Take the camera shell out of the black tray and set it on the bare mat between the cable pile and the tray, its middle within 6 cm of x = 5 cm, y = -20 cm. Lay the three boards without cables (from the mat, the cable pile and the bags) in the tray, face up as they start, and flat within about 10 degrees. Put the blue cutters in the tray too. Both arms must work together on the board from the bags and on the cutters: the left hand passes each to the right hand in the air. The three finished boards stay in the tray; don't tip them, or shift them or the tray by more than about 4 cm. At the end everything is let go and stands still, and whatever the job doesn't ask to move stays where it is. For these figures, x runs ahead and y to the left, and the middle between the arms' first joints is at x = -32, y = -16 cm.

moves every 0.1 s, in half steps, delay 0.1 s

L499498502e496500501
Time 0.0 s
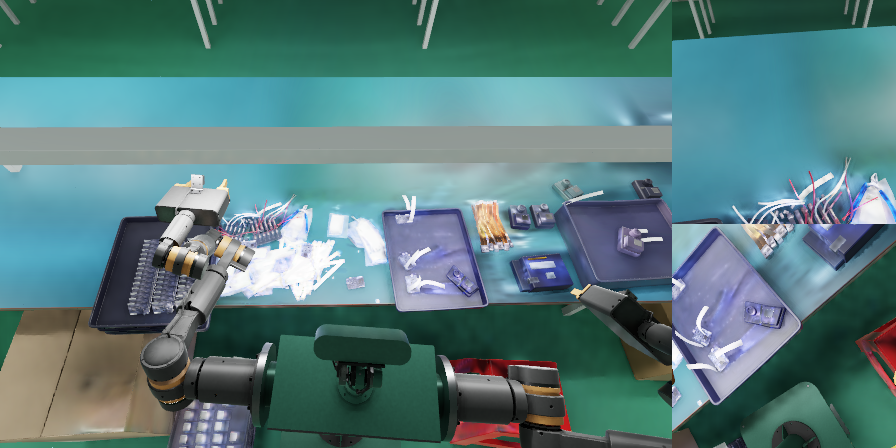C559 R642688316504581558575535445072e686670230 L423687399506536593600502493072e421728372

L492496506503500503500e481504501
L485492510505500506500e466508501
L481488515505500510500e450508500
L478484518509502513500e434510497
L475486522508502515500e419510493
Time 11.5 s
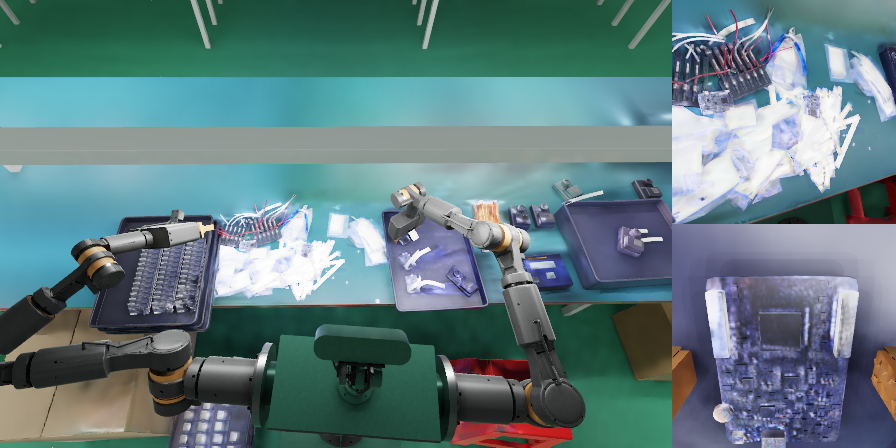C559 R568792414499600499417499445057e597681354 L416708374545568558588457482072e337668272

hold
R500482500
R501464498
R523442480
R544426459502498501500
R566420440502496501500
R578422427e583398445
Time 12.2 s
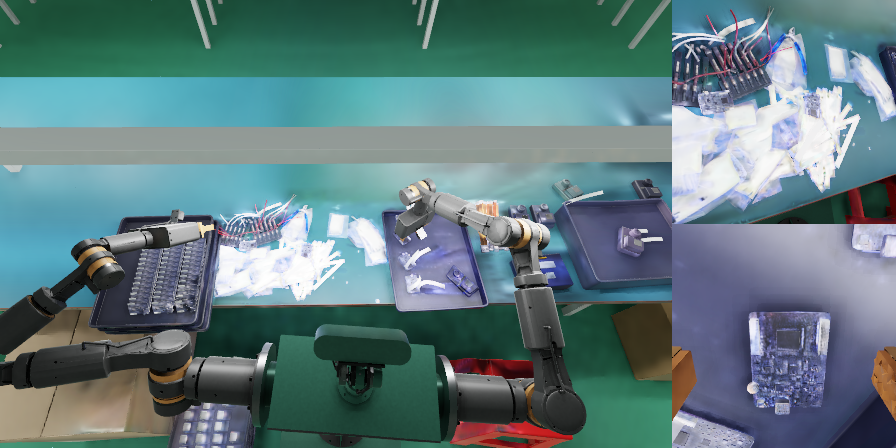C559 R574779408499600499417499444057e603668348 L416708374545568558588457482072e337668272

R588438420500496500505e588410441
R592454415500494500505
R593468413500494500505
R598480410
R598490408500496500500
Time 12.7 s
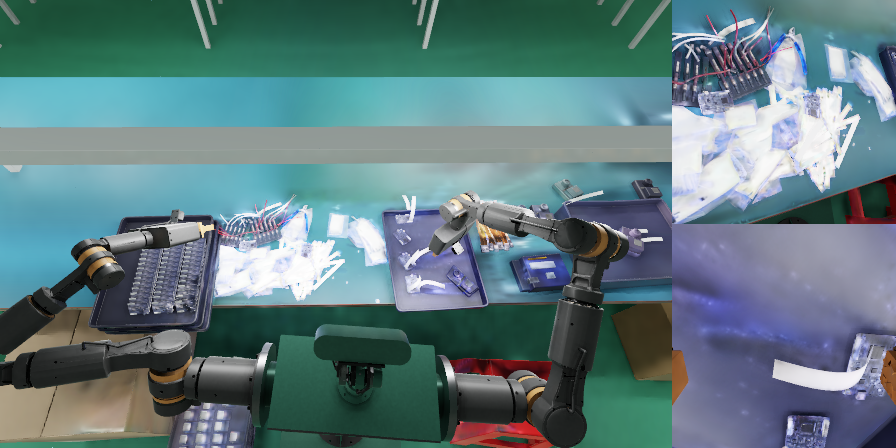C559 R597766386499600500420499440063e623647333 L416708374545568558588457482072e337668272

R596494407
R580502421500498500500
R564510438499498502500
R535520467
R512526489
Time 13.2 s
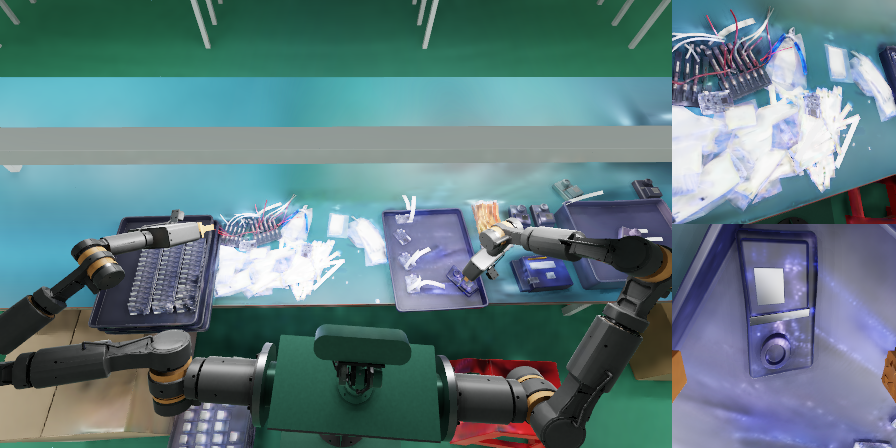C559 R619768366499600500422499438064e637639319 L416708374545568558588457482072e337668272

R503520497
R501512498
R500504500
hold
hold
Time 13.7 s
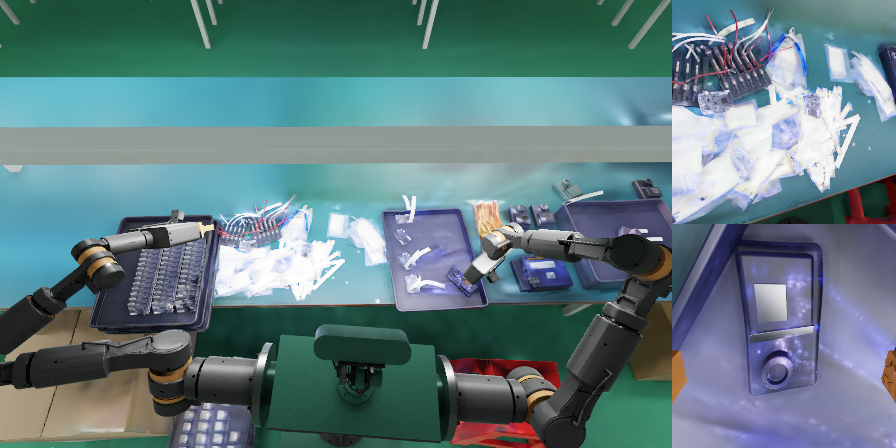C559 R618770366499600500422499437064e637640321 L416708374545568558588457482072e337668272

hold
R497512503
R494524507
R489550516501498498500
R485570523
R487570517
R490562514
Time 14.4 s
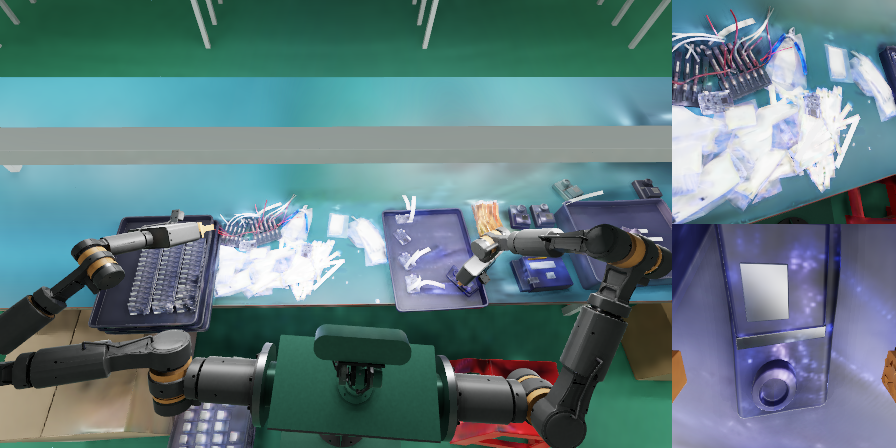C559 R616782369499600500423500436064e633645329 L416708374545568558588457482072e337668272

R494546507
R499534502
R500522500500500500478
R501512498500500500478
R501504498500500500482
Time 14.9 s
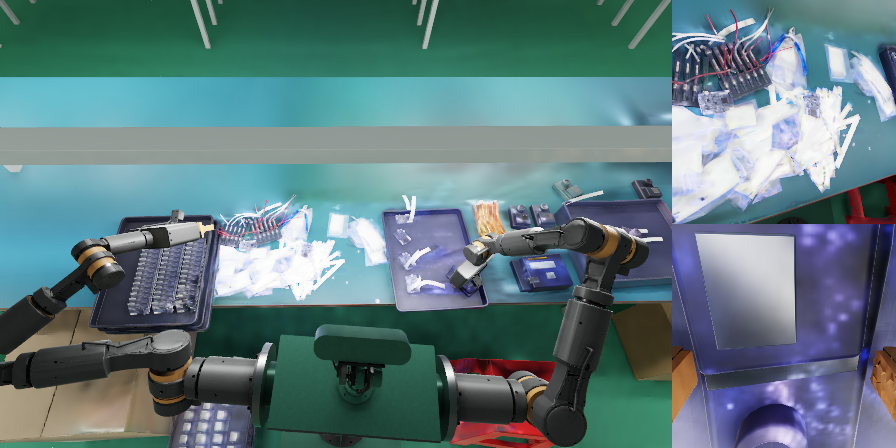C559 R615791371499600500423500436055e630652336 L416708374545568558588457482072e337668272

R500502500500500500486
R500502500500500500486
R500502500500500500486
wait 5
R500482500 L513514506497500503500
R502464501 L526526512494502507500
R479430502500506500490 L551556524486504513500
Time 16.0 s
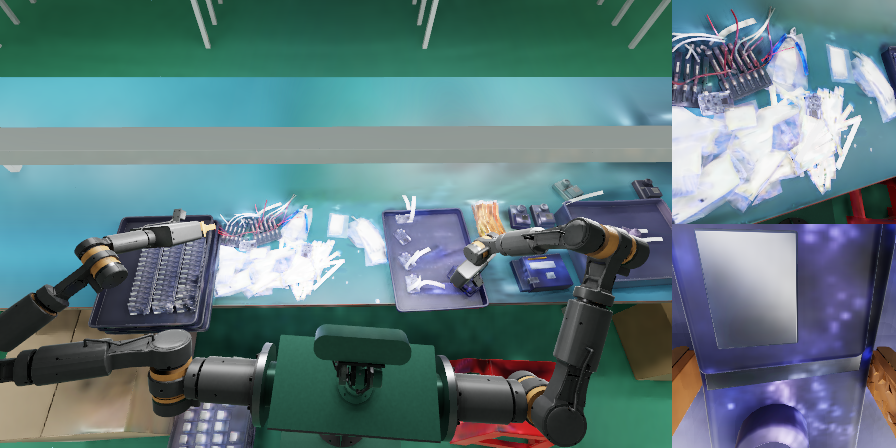C559 R615789371500600500422500437053e629650335 L417709375544569557589458483072e339665276

R456406500500512500490 L571578534480506517500
R432396503502516501490 L583600535475508522500
R420396501502520501490 L587602538474506524500
R408402502502522501490 L589604537474508526494
R399410502502522501490 L587602536474508526494
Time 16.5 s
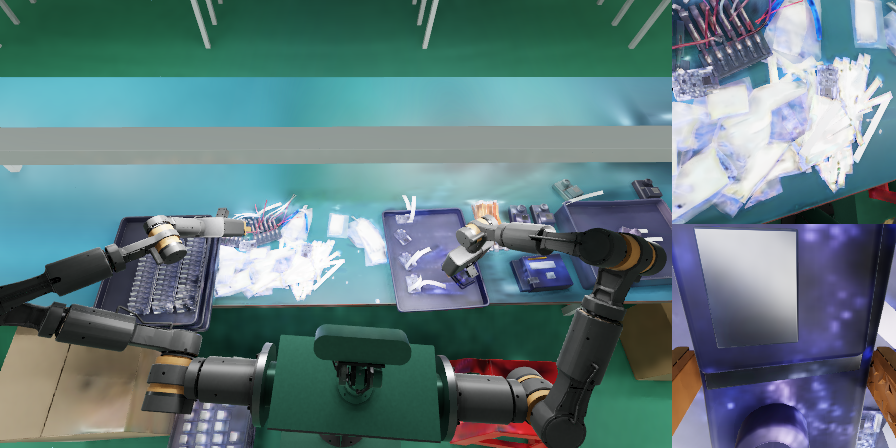C559 R601765370500600499414499449053e624639323 L437728384534584542594470485071e360646302

R387434500500522500490 L589600537474508524495
R377454499500520500490e440496497 L589598537475508522500
R371486497500520500490e437510515 L592598535475508522500
R368510496500520500490 L592598535475508522500
R376542495500522500490 L592596535475508522494
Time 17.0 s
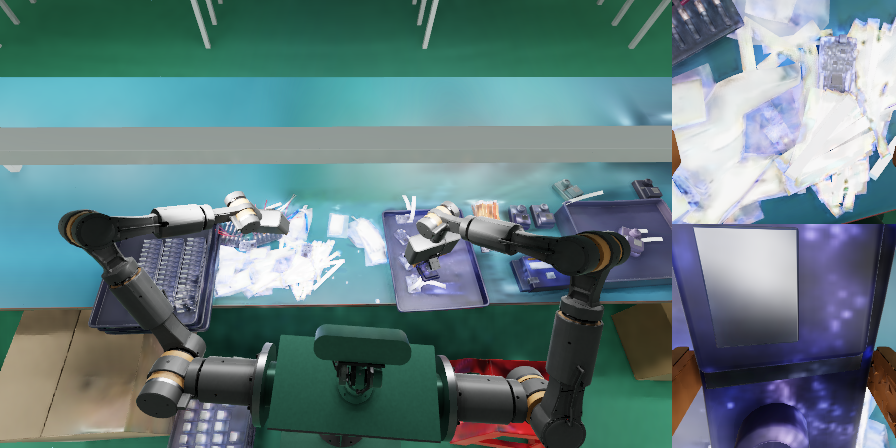C559 R566754370500600499404499471053e604638322 L462754396515597518598488484065e400647339

R387566496500522500490e418546538 L592596535475508522494
R402586494501522498490e428560547 L583592531477506520500
R412600493498522499490 L574586526480506517500
R423602492498518499490 L542566512489504509500
R427598493500518500490 L516550503
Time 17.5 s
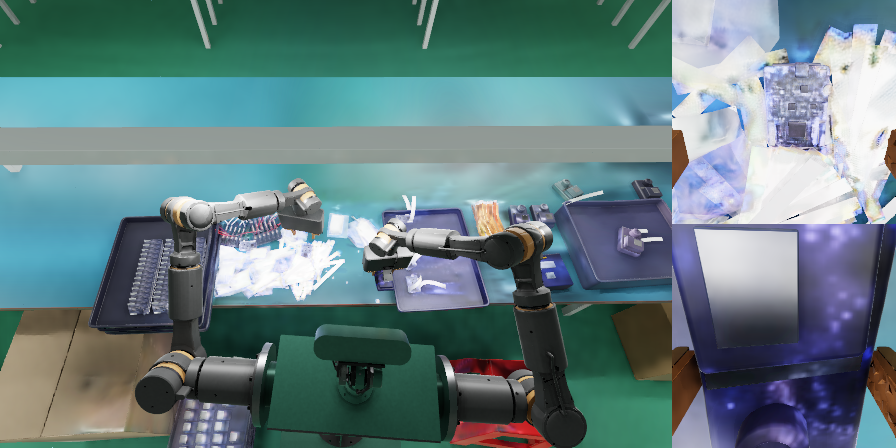C559 R542773369499600499400499490053e585649330 L480774404500600501598500480061e427666358

R450578493500512500490e459562532 L502526501
R472560496498506499490e485550531 L500512500
R487546496 L500504500
R496538499
R501520498
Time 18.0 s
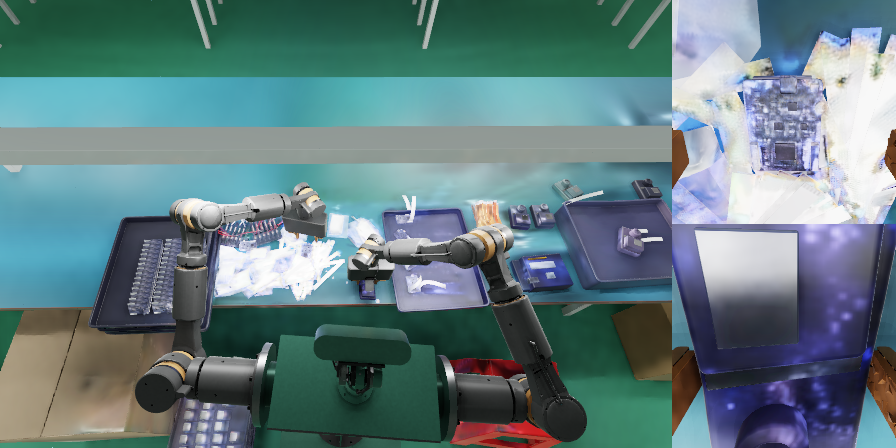C559 R533790368499600498400499499053e575662336 L481779404500600500598500480060e430670360

R501506498
hold
hold
R500500500500500500514 L499514498
R500500500500500500512 L499526496500498500500
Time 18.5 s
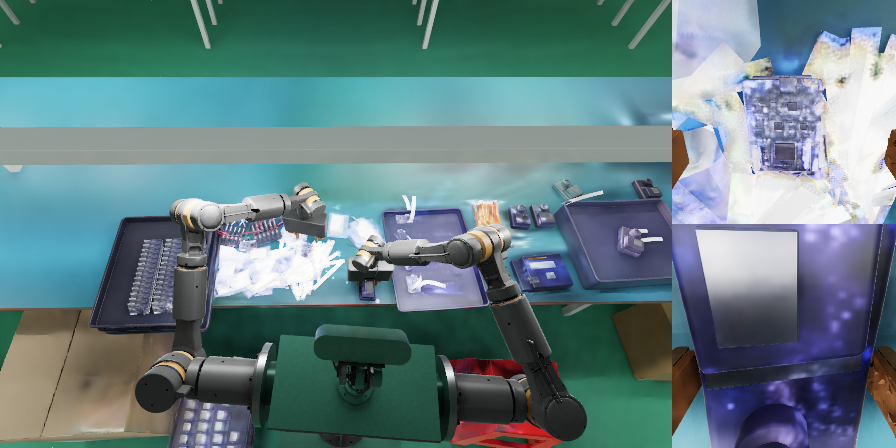C559 R533792368499600499400499499054e575663336 L481779404500600500598500480060e430671360

R500484500500500500507 L498544493
R500468500 L496556493500496500500
R488436513508492500500 L495548494
R476410524516482503500 L499534498
R465402535524474503495e510446459 L500522500500500500469
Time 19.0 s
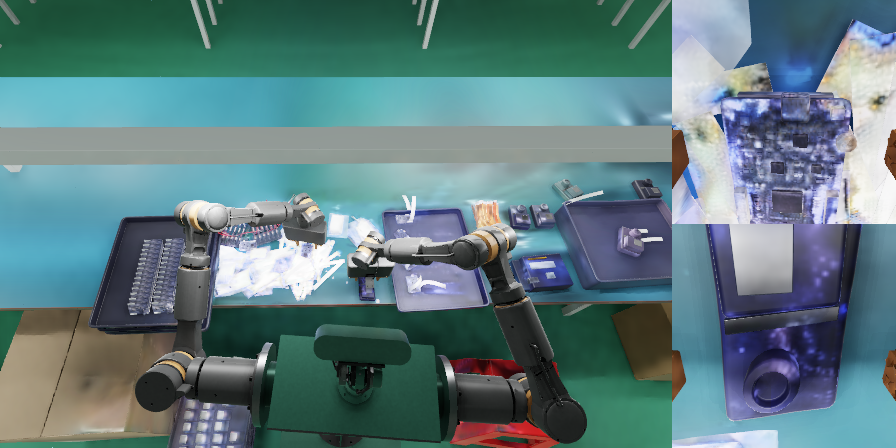C559 R532782370499600503400499495064e576658333 L480790403500600500598500482060e432675362

R458406542528468504495 L498512499500500500469
R468434530520476504500 L500506500500500500474
R482460520514486502500 L500502500500500500485
R491482508506494500500 L500500500500500500486
R498494501 L500500500500500500486
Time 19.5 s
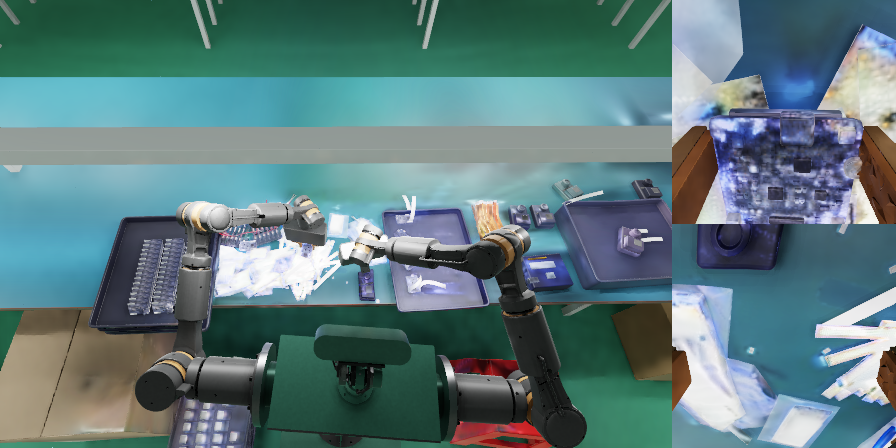C559 R524765378495598520403500475061e577649325 L481792403500600500598500482040e433676362

hold
hold
hold
R489490509505490504500 L500486500
R478478517511480505500 L500472500
R460460530520464510500 L516460496500482500490
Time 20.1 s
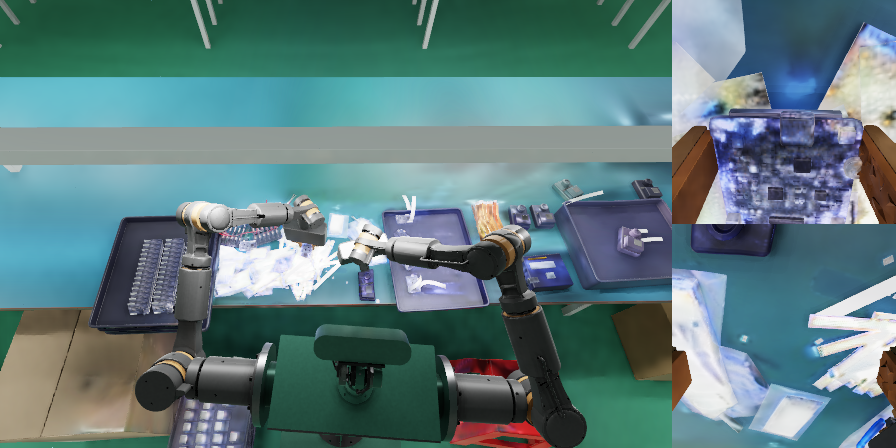C559 R522763379492597522405499470061e577648325 L480791403500600500598500482040e434675362

R444446542529448515500 L533454495500466500490
R459460534522460511500 L557442490502444501490
R477478520513476506500 L575432485502426501490
R484496512507488504500 L579430486502426501490
R489508509 L575434487500430500490e542492477
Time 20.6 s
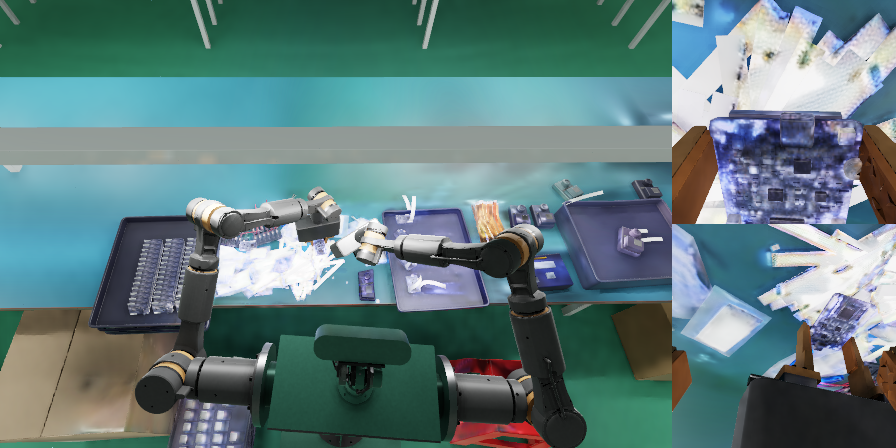C559 R512754387475591534419500441061e582646325 L494777400500600499595500530040e443668356

R494510507 L553454491500452500490e516504494
R497508503 L535474494501472498490
R500504500 L516488496500486500490
L504496499
hold
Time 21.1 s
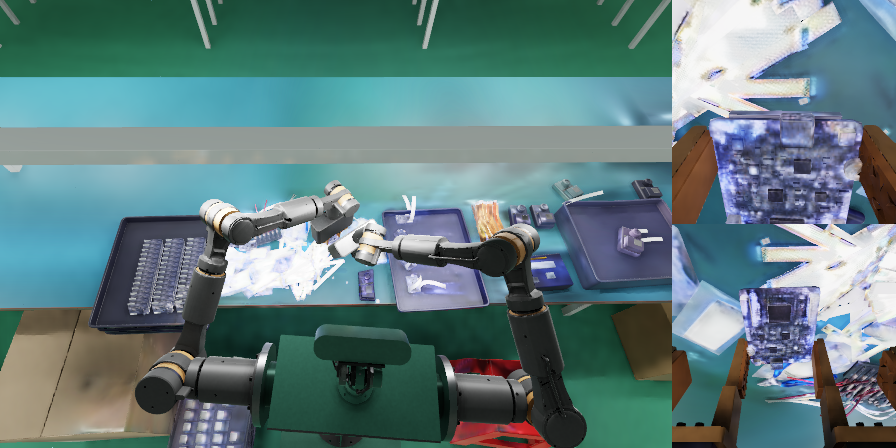C559 R511756387473590534420499440061e581647326 L503768398500600500580500560040e449668352

Le492502506
Le492502506
hold
hold
hold
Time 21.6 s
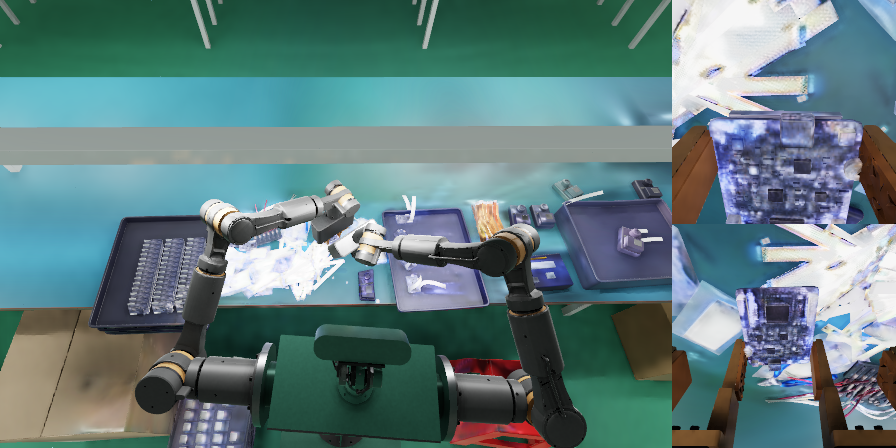C559 R511756387473590534420499440061e581647326 L504768398500600500580500559040e449668353

hold
R498512506
R497522510500502500500
R494538513
R490548518500502500500
R492542512
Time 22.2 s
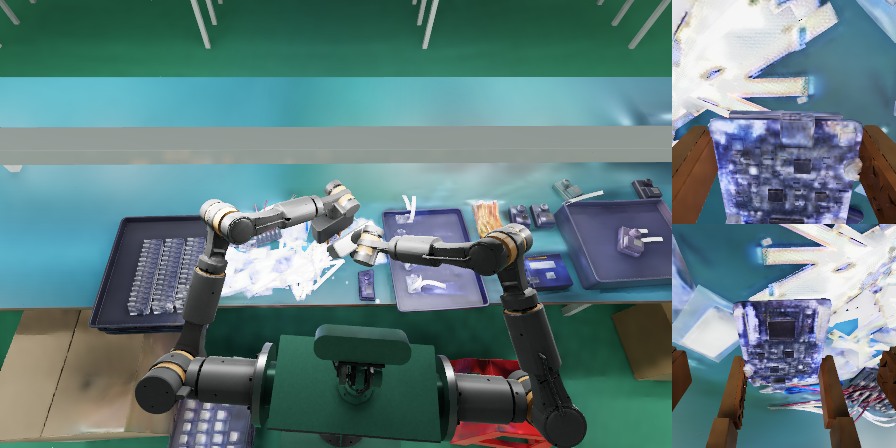C559 R510761389474590534419499441061e578650328 L504768398500600500581500559040e449668353

R496532505
R498520501498500499469
R499512502498500499469
R498506499500500500474
R500500500500500500485
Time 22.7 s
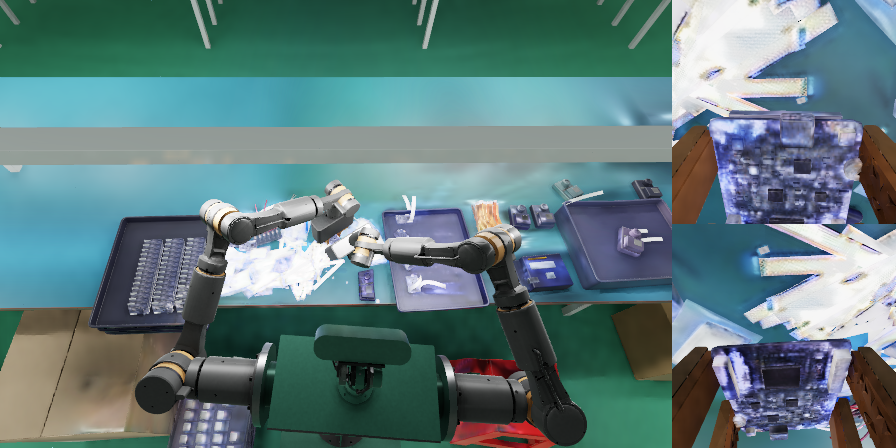C559 R508767391474590534419498442040e576655330 L504768398499600500580500559040e449668353

R502500501501500498486
R500500500501498498486
hold
hold
hold
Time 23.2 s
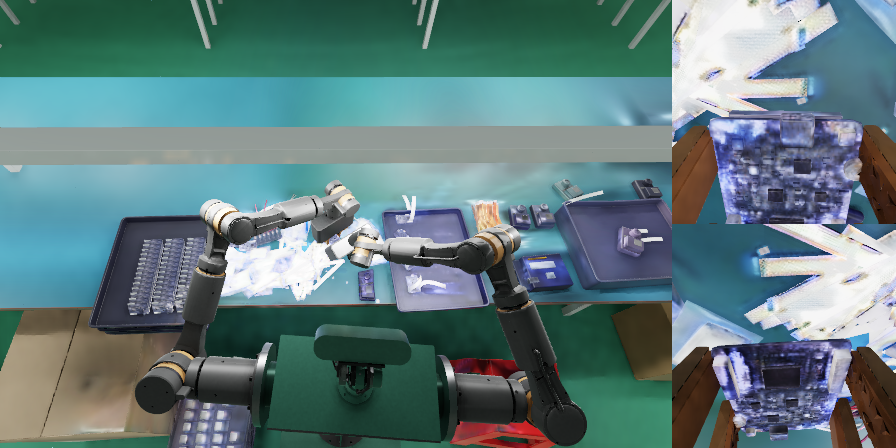C559 R509767391474591534419498442040e575655330 L504768398500600500581500559040e449668353

hold
hold
L500500500500500500518
L500500500500500500518
L500500500500500500512
hold
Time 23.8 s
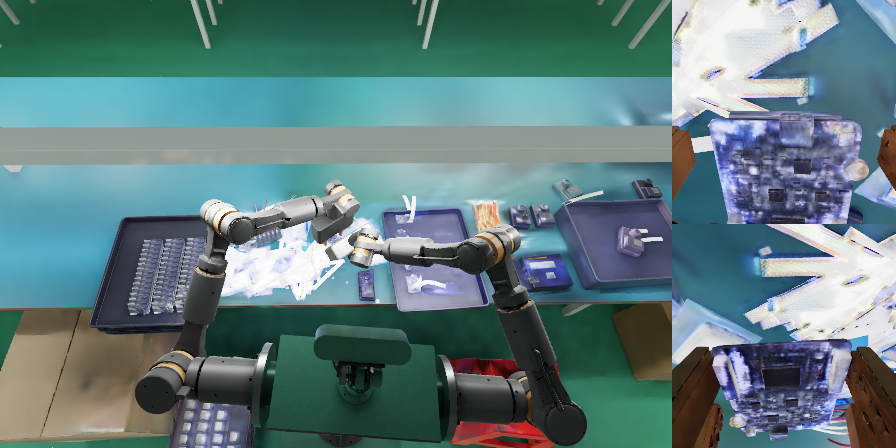C559 R509768391474591534420499440040e575655330 L504768398500600500580500560057e449668353

hold
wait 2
L496486505
L493472510
R510502488 L471470512502504499500
R519504477 L452474515501508498500e439490517
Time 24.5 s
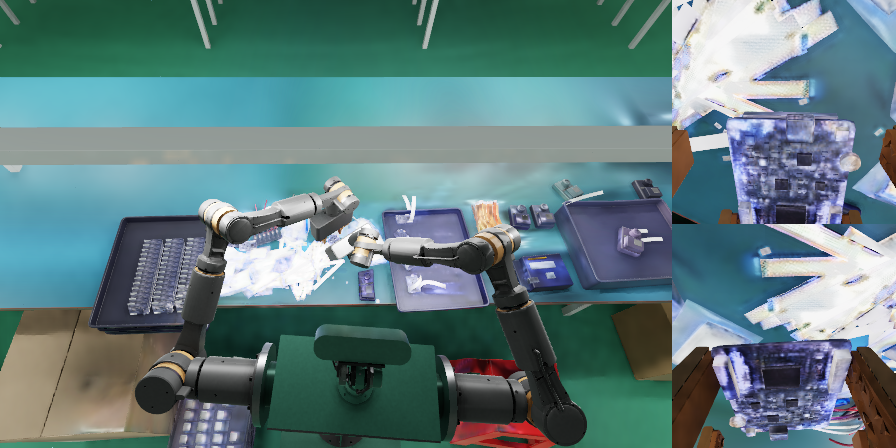C559 R509768390474591534419499441040e577653329 L501764399500600500581500559058e444667353

R554492472500504500490 L418490515500514500500e412490524
R586480471500508500490 L395512511500520500500
R609470478500510500490 L383518509500522500500
R618464481500512500490 L380518510500520500500
R622462482500512500490 L378518510498520499500
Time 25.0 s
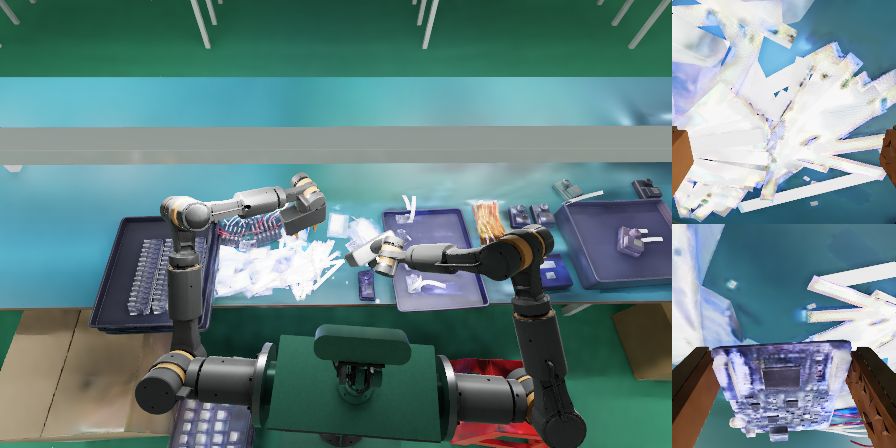C559 R528764383476591535416498446040e584643322 L478765402499600500589500545058e424664356

R622464482501512498490 L378518512498520499500
R622468482500512500490 L378518512501520498500
R621470479500512500490 L378518510501522498500
R623478480500512500490 L378518510500522500500e413506485
R623486480500510500490 L380520510500520500500e418508482
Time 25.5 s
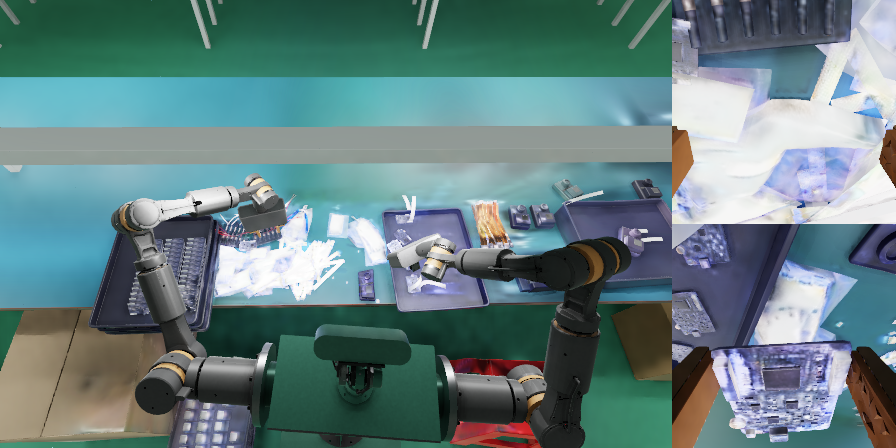C559 R560756378480591537411499455040e602632312 L445770405500600500597500525058e398665356

R623508480500510500490 L402522508500516500500
R618526481500510500490 L426526505500512500500
R613550479498512499490 L460528503500506500500
R606566481498514499490 L487528500
R599582481498514499490 L499520498
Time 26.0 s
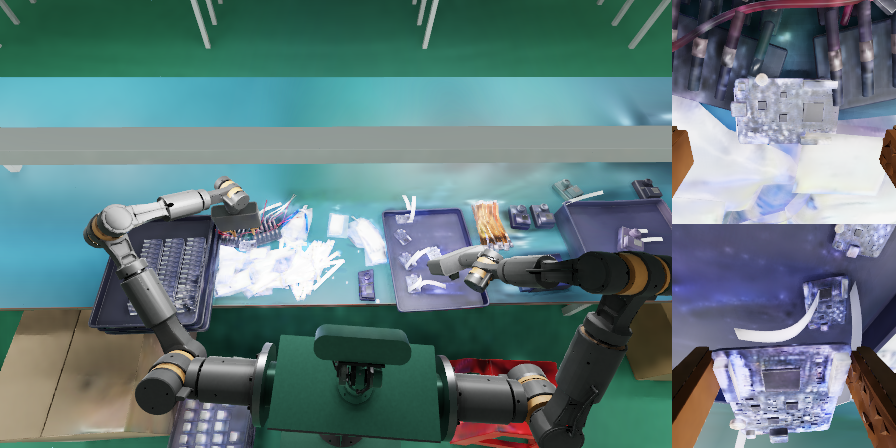C559 R593764373484591539406499465040e613632312 L426777407500600501599500513058e384668353

R595588482499512498490 L501512498
R589584480497510497490e502552578 L500504500
R580580482497510497490e525556576
R553566489498508499490
R530552490
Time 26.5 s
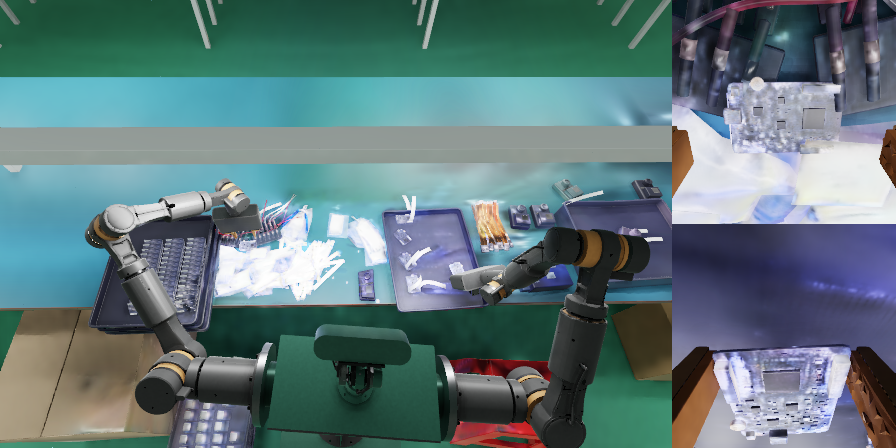C559 R613783370489591539403499474040e612642327 L426778407500600500599500513058e384669354

R514540496
R505536497
R500520500
R500506500
hold
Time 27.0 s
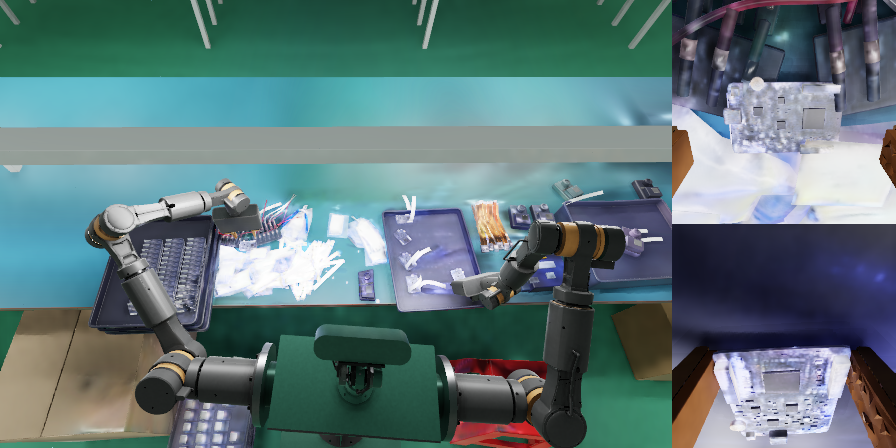C559 R615791369489592539403499475040e611650335 L426778407500600500599500513058e384669354

hold
hold
R500500500500500500518 L501514498498500499515
R500500500500500500518 L499528496498502499515
R501480496500500500512 L500546492498502499508
R502462492 L500554492
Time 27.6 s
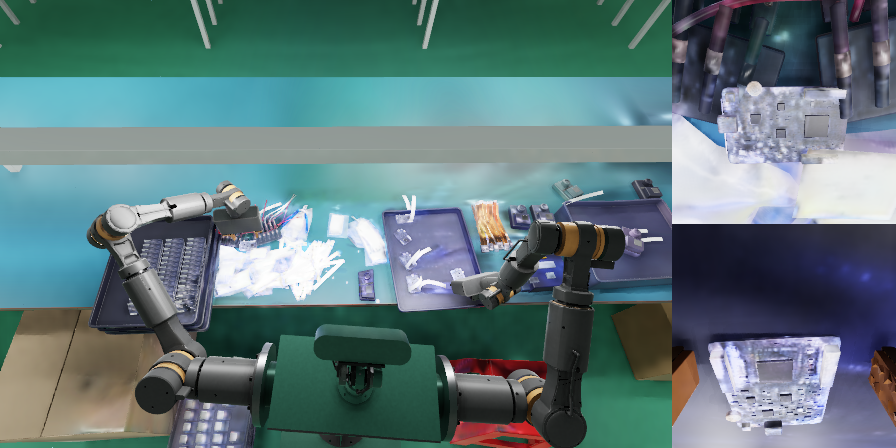C559 R615791369489592539403499474056e612648333 L426782406500600500599500513073e384671355

R483422501502494501500 L500546492
R462392510502488501500 L499536496
R450380521503484503500 L501522498
R446380521503482503500e592444392 L501510498
R459410519504488501500 L500504500500500500475
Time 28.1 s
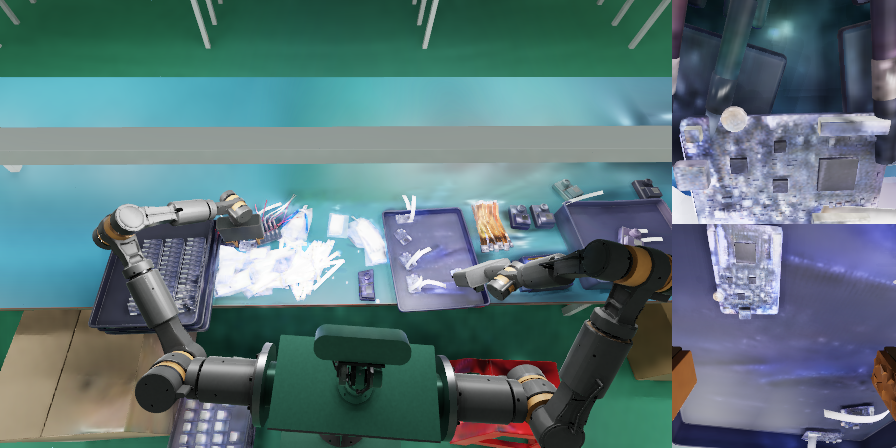C559 R609769369486592536406500465057e623633314 L426791405501600499599500512073e385675358

R471442514501492502500 L500502500500500500475
R488474507e528498483 L500500500500500500483
R495492503 L500500500500500500487
L500500500500500500487
L500500500500500500487
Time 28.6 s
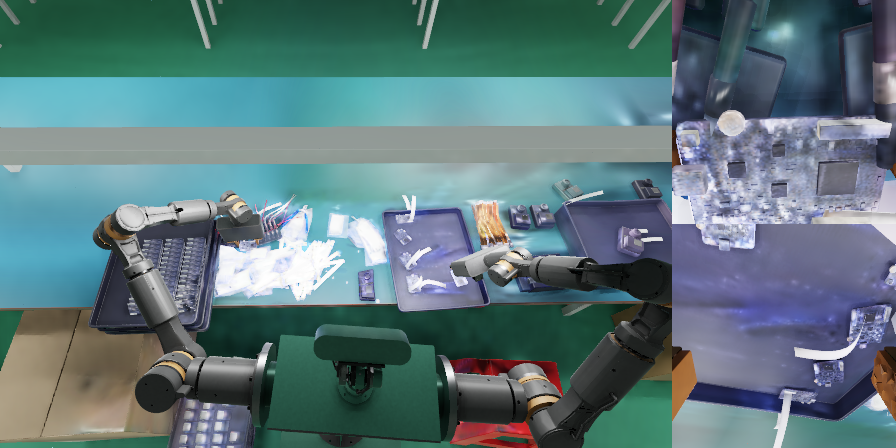C559 R604758372484592537408499461057e631629304 L426791405501600499599500512061e385675358

hold
R484500504 L500486500
R467498505502498501500 L502470499
R430498511504494501500 L537466496500494500490
R402496515506492502500 L571466494500488500490
R385496516506490502500 L601468488502484501490
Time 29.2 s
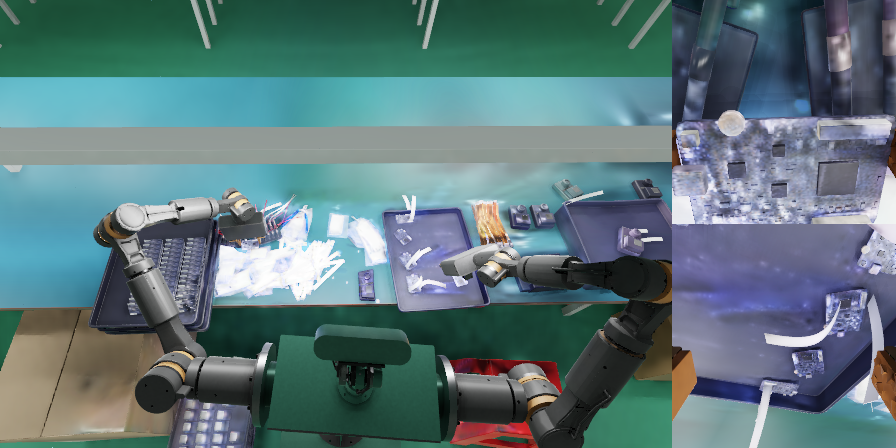C559 R591757374481590539409499458057e621629306 L433786404501600499598500517061e391672357

R378496516506490502500 L620468488502480501490
R376496518505490504500 L625468485499478502490
R375496519505490504500 L627470486499478502490
R375494519506490502500 L627470486502480501490
R374496517506490502500 L627470486502480501490e612484487
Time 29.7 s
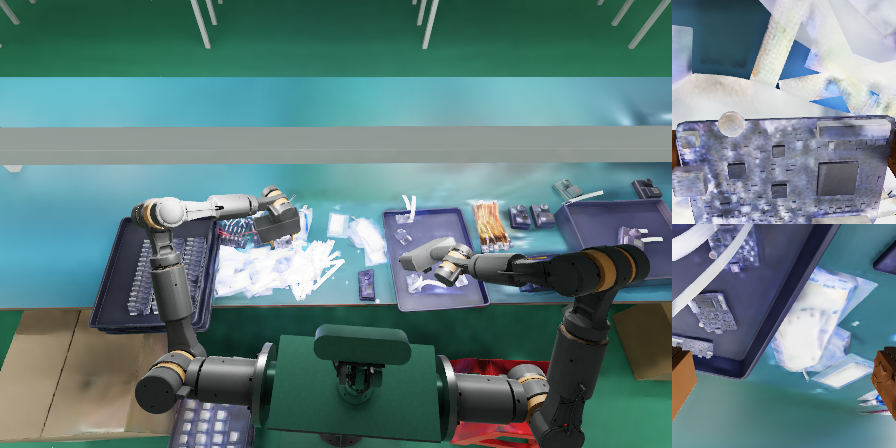C559 R562756379476588541413499451057e601631309 L463778401500600499593500536061e413666359

R374496517506490502500 L625470485500480500490e613492483
R376496518506490502500 L625470485499480502490
R374496517505490504500 L621472486501480502490
R374496517505490504500 L619474487502480501490
R391500516504492501500 L584482490500486500490
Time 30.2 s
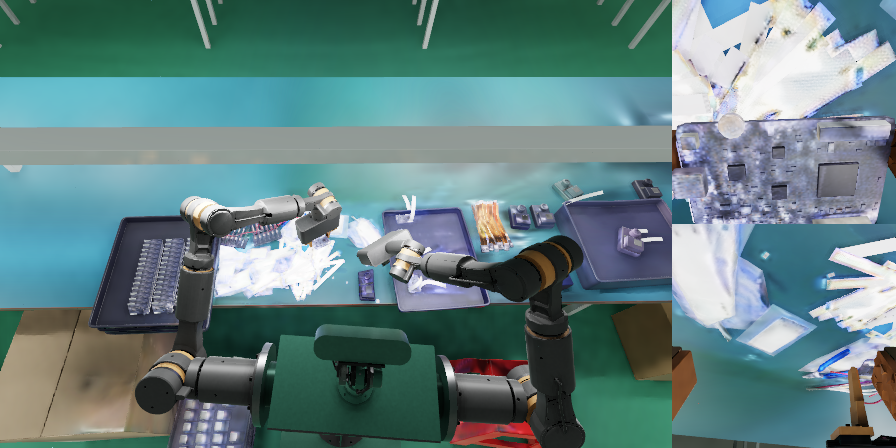C559 R529754384470585543417499444057e582637311 L495770398499600500584500555061e439666355

R406502514504492501500 L552490493500492500490e529522502
R445510509 L522498496e502518509
R476518505 L507500498
R491516503
R496510501
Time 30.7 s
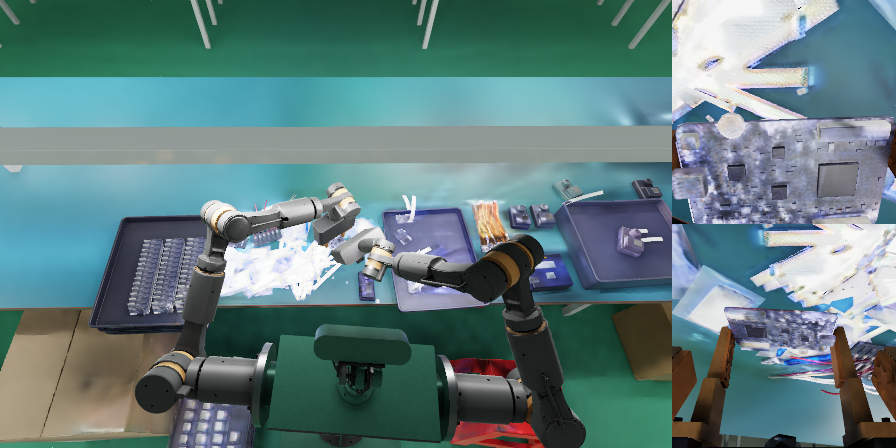C559 R512756386467584543420499440057e573643313 L505768397499600500581500559061e447670354

R500504500
hold
hold
hold
R495508509500500500515
R491516516500498500515
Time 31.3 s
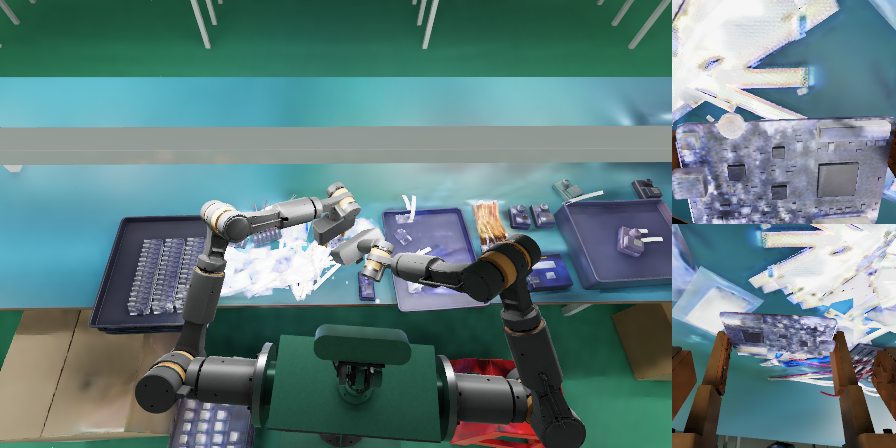C559 R511758387467584543420499440064e571645315 L505768397499600500581500559061e447670354

R487528521500498500508
R486538525498498499500
R489536517
R493530508
R497520503
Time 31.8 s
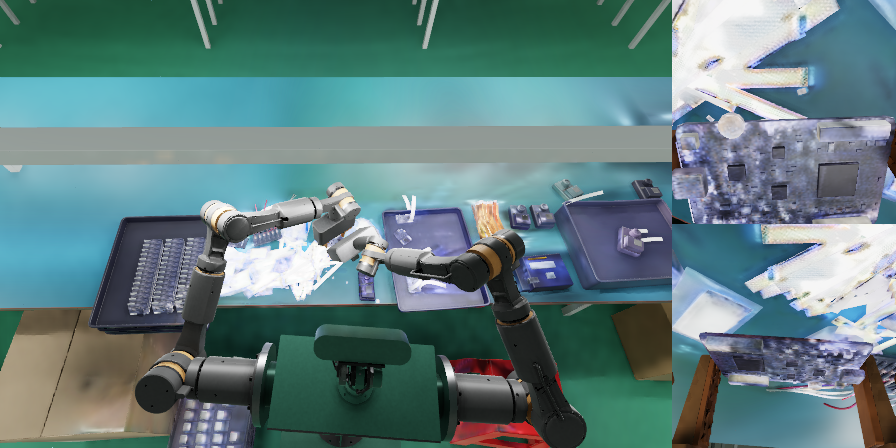C559 R509765392467584542420499439072e570650320 L505768397499600500581500559061e447670354

R498510501
R500504500500500500474
R500500500500500500474
R500500500500500500482
R500500500500500500488
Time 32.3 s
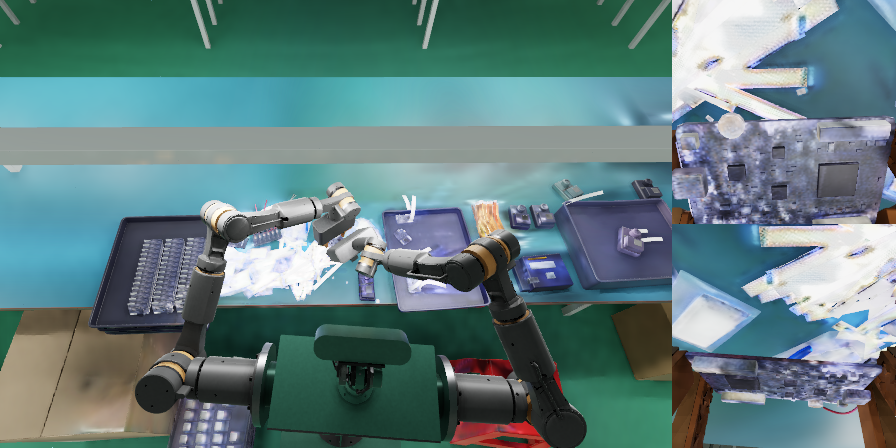C559 R508767392466584542421499439059e568652321 L505768397499600500580500559061e447670354

R500500500500500500488
R500500500500500500488
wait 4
L500500500500500500514
L500500500500500500512
L500500500500500500508
hold
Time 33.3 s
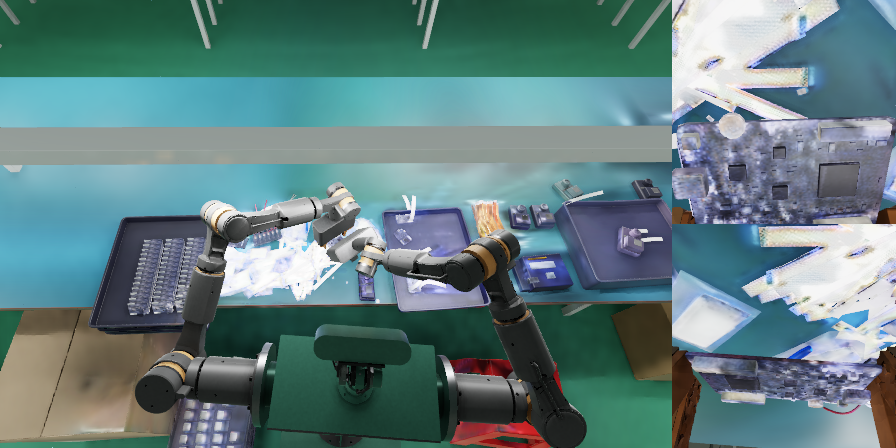C559 R508767392466584542421499439059e568651321 L505768397499600500580500559073e447669354

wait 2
L497486503
L493474508
R510502488 L481468528502506501500
R519504477 L470468545504512501500
R554492479500506500490 L452484569506520502495
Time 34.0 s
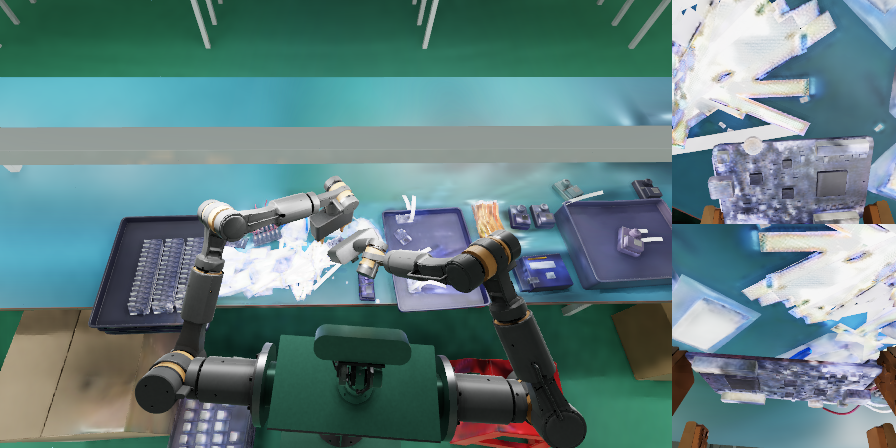C559 R510767390466584542421499439059e570649319 L501762402498600501583501556073e444670356

R584482485500512500490 L437500588508528502495
R606470496502516501490 L430508594508530502493
R617464499502518501490 L430510594508530502495
R625464501500520500490 L430510594508532502494
R625466501500520500490 L430510594508532502495
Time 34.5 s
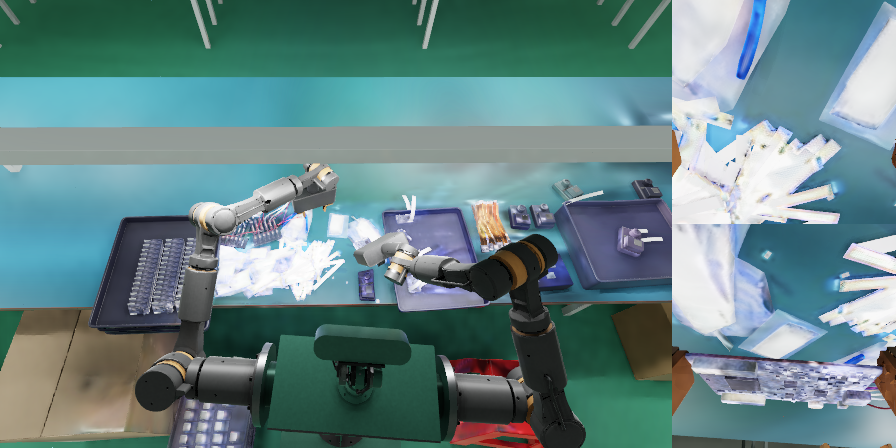C559 R537760388473584547413499451059e578640312 L484762426498600510596499528063e437677362

R622470503500520500490 L445516573508522502495
R623476501500520500490 L459522555506516502500
R625482501500520500490 L479526529502510501500
R627486500500520500490 L493530508
R627498500500520500490 L499520502
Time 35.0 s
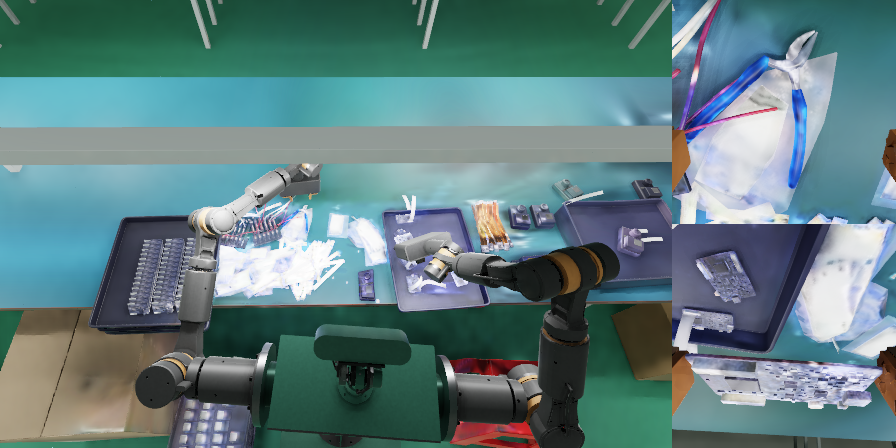C559 R566755388481584551406499466059e592633309 L474766439498599514599500515059e433685365

R625508500500522500490 L500510500
R619530500500522500490 L500504500
R613550500500522500490
R595582497500522500490
R576600497500522500490
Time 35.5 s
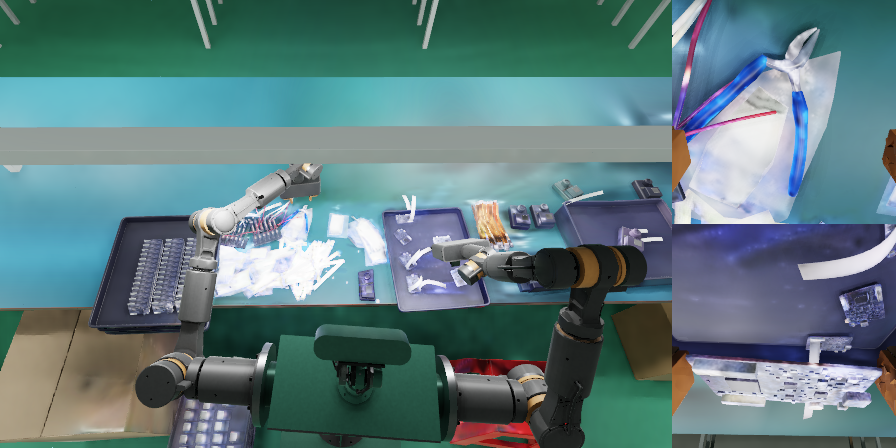C559 R600765389492583555401498488059e598637317 L474769438498599514599500515059e433686366

R560606495496518499490
R549602496496516499490
R530578496498510499490e451576559
R516558494498504499490e449564539
R509542497
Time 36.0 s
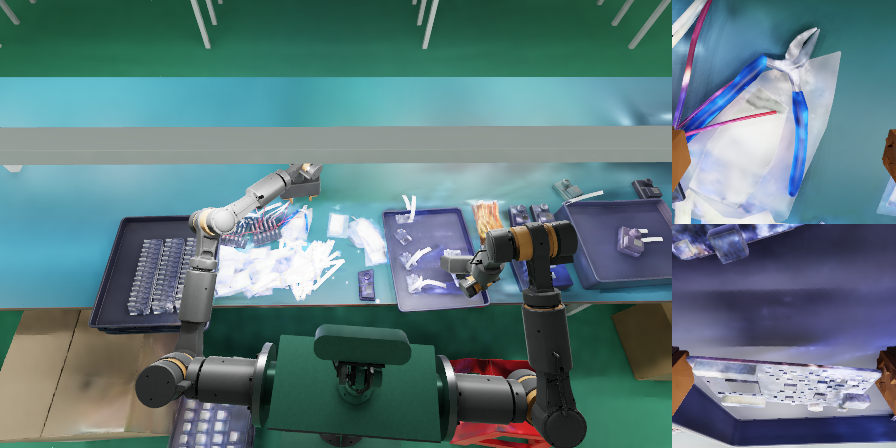C559 R610786388498584554400498500059e590653334 L474769438498599514599500515059e433686366

R502536499
R500520500
R501506498e485512502
Re486506498
R500500500
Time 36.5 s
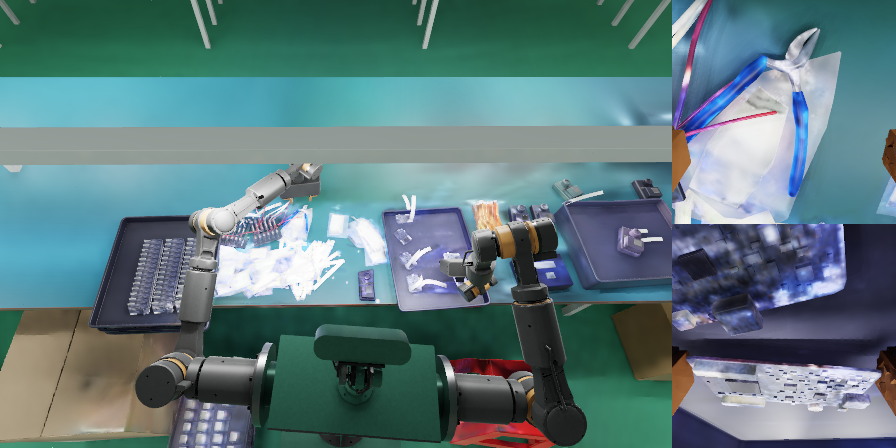C559 R611791388499584554400498500059e586659337 L474769439498599514599500515059e433686366

hold
hold
hold
hold
R500500500499500502514 L503514497500500500494
R500500500501500502514 L507528492500500500494
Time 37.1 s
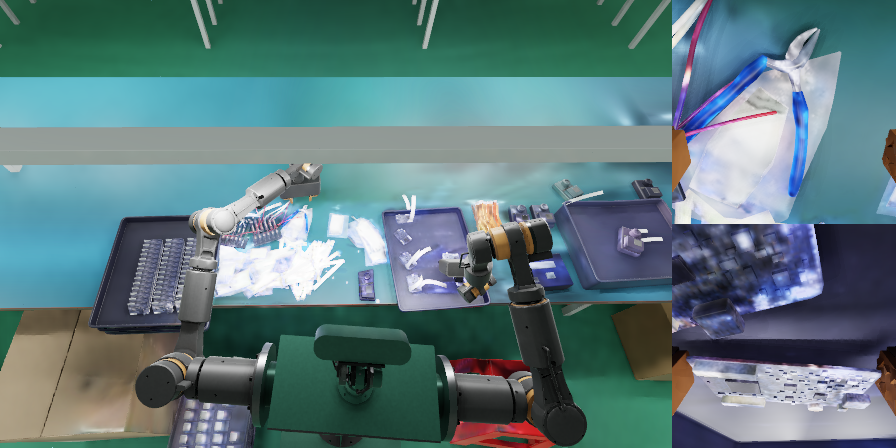C559 R610791388499584554400498500061e584659336 L475769439498599514599500515058e433687366

R502482494500500500509e487490486 L512556481499500502483
R501464490e488470469 L518578474499500502485
R480424496498488499495 L515578477498500501487
R462394503496478499495 L511568484498500499492
R450378512496474501490 L504552493
